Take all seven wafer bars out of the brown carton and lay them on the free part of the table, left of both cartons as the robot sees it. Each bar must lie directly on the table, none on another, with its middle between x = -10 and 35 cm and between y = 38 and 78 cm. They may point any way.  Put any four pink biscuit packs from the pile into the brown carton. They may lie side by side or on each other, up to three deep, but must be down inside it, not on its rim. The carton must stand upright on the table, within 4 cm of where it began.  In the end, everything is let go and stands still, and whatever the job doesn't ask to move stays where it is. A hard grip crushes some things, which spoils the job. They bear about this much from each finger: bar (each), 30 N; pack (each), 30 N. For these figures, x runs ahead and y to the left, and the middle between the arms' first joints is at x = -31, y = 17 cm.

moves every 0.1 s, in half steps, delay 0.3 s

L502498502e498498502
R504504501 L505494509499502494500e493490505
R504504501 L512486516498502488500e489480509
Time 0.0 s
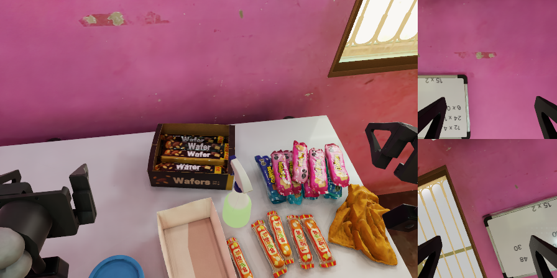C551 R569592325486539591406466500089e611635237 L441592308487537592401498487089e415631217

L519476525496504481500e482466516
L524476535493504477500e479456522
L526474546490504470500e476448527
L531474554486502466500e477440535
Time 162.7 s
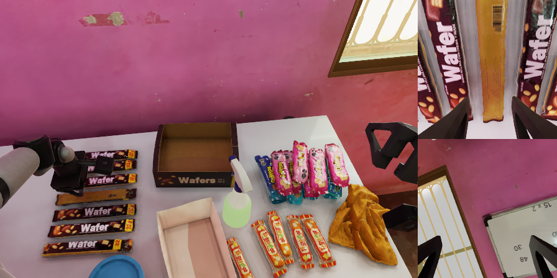C551 R569592325486539591406466500089e611635237 L411680353501600502507502400043e425585275

L487426472
L490448481504498501500
L498478486
L503498488
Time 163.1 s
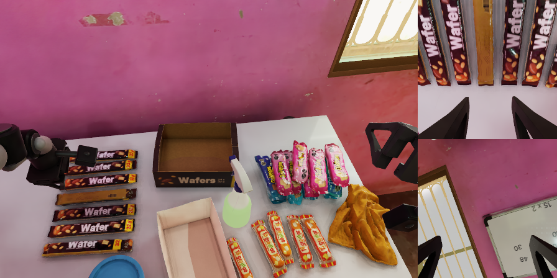C551 R569592325486539591406466500089e611635237 L407662348499600508508508401043e423574264

L501502492
L503504492
L503504492
L503504494
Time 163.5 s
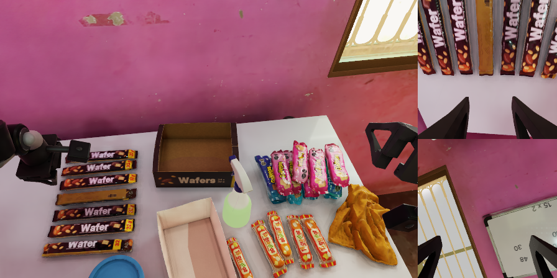C551 R569592325486539591406466500089e611635237 L406657347499600510509510401043e422571260

L501502494
hold
hold
hold
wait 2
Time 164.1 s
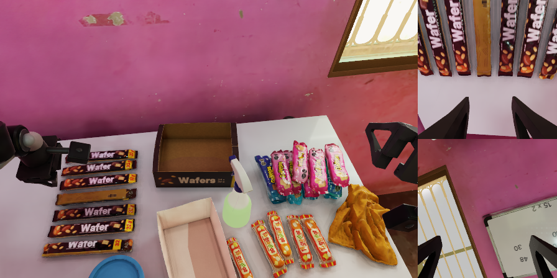C551 R569592325486539591406466500089e611635237 L406657346499600509509509401043e422571260

R500498500e500500502
R502496502500500502500e501500504
R507494507499500504500e501502506
R513490510501498508500e501502510
R519484512501498510500e502504514
R522482517502498512500e502504518
R524478519502498514500e501506522
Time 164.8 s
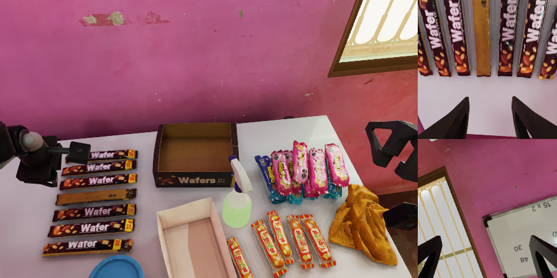C551 R570592326485539591407464500089e612635238 L406657346499600509509509401043e422571260

R526478521502496516500e501506524
R529476526504496519500e502504529
R531476528503496521500e502506531
R530476532501494520500e502504534
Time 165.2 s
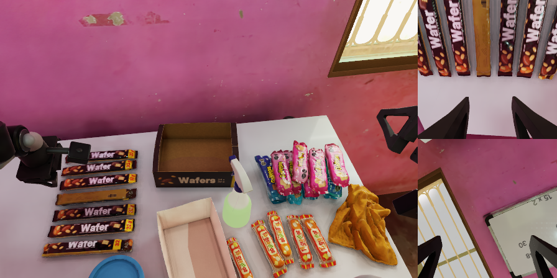C551 R574589330480538590410456498089e612636242 L406657346499600509509509401043e422571260

R532476536501492520500e503502541
R529480540501492522500e501502542
R527482544501492524500e501500542
R524484547499490524500e500498546
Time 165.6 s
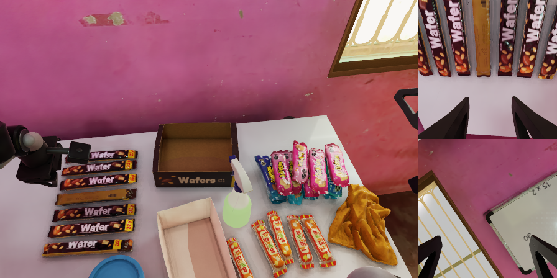C551 R580586336471535589418444496089e613637248 L406657346499600509509509401043e422571260

R521486553497488524500e500494550
R515488556497488524500e497492552
R507492559497488522500e495492554
R496498560495486522500e493488554
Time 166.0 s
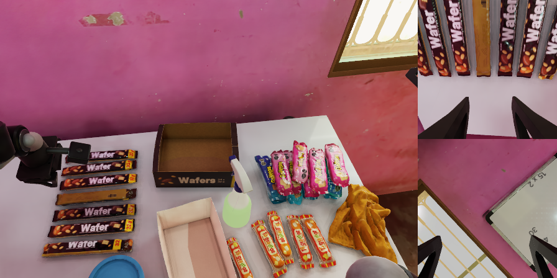C551 R585584346460532586429430492089e613636257 L406657346499600509509509401043e422571260

R488502563491484521500e493484556
R480504566490482519500e491480557
R467506566490482515500e489476557
R456508563490482513500e487474555
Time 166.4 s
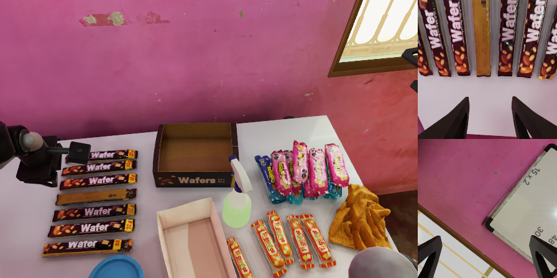C551 R585585359447529579442419491089e612634267 L406657346499600509509509401043e422571260

R446512560489480511500e485470555
R436518556487480508500e483466554
R427522551485480504500e483462552
R420524544486478500500e482458550
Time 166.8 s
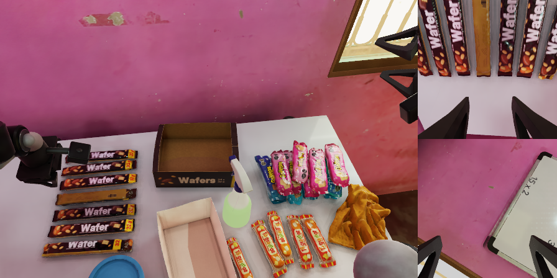C551 R578590372434531568452413493089e610630278 L406657346499600509509509401043e422571260

R417526538484478498500e478454548
R414530529485480494500e476454545
R413534521485480490500e477452539
R414540511484480486500e475448537
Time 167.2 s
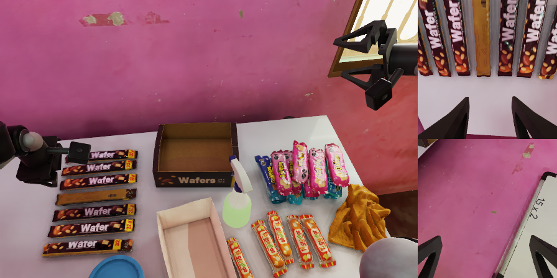C551 R563598382424538553454411498089e606623288 L406657346499600509509509401043e422571260

R419544504484482484500e474448533
R428546497486482480500e474448529
R439552490487482478500e473446525
R449554485487484474500e473446521
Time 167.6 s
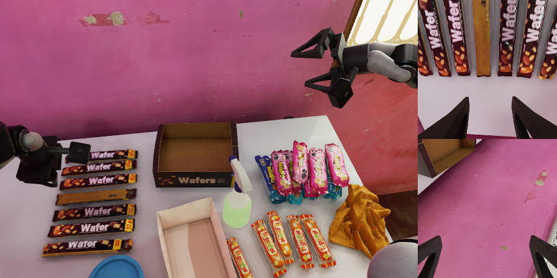C551 R545609386422551536447415504089e601614296 L406657346499600509509509401043e422571260

R460552483487486472500e474446517
R474552481490488470500e474446513
R487554478492490469500e477448507
R503552478492492469500e477450503
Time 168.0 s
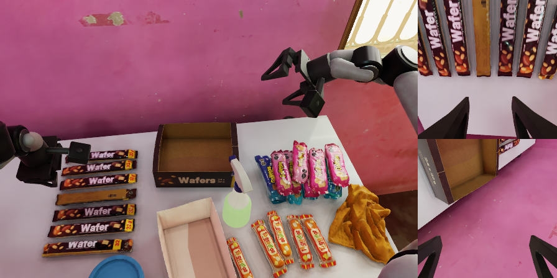C551 R534623383429567520432427507089e596604300 L406657346499600509509509401043e422571260

R515546478492492469500e475450503
R527540479494494469500e476452499
R535534482496496467500e478454497
R544530483496496467500e480458495
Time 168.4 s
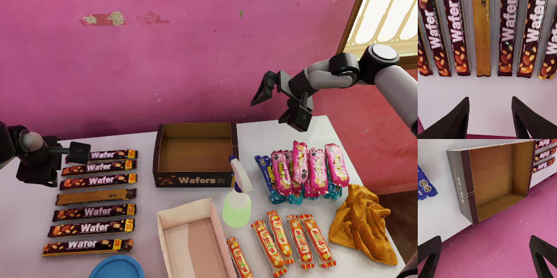C551 R532637378445583509417444508089e592594301 L406657346499600509509509401043e422571260

R550524486498498469500e480462495
R554520489498498469500e483464494
R558512491500500472500e483466492
R558506491499500474500e485468492
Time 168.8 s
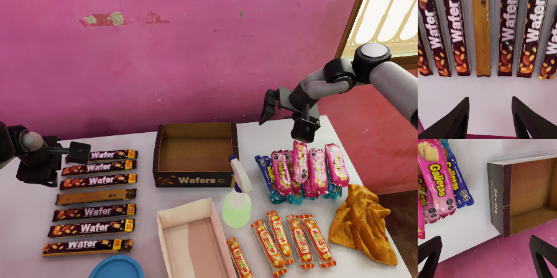C551 R540646374465594503407465507089e588586301 L406657346499600509509509401043e422571260

R555500493499500476500e487472490
R551496494501500480500e489476493
R547498494501500480500e491478491
R541496495500502484500e493482493
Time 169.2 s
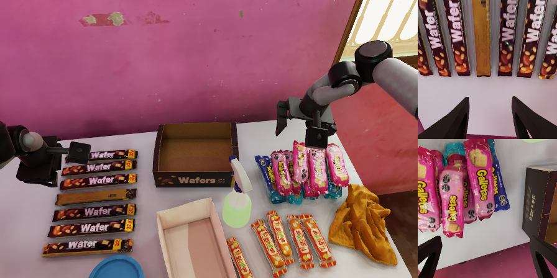C551 R552649371484599501402484508089e585580299 L406657346499600509509509401043e422571260

R531494498502502488500e493486495
R522494499501500490500e495490495
R514494502e496494498
R506496503e498498500
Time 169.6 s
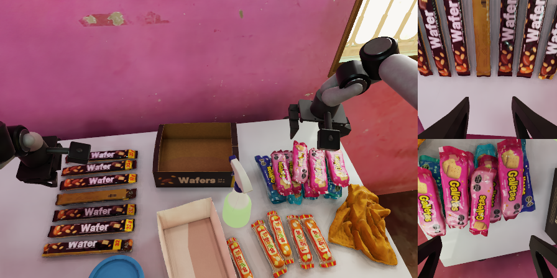C551 R561650370496600500401496510089e583576298 L406657346499600509509509401043e422571260

hold
hold
hold
hold
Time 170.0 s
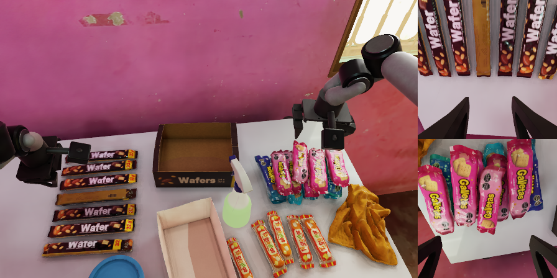C551 R563649370499600501400499510089e583575298 L406657346499600509509509401043e422571260

R501506506502502498473
R502514512506504499473
R499524524512508500485
R496536528514508500500
R502540533516510498500
R502538531514510500500
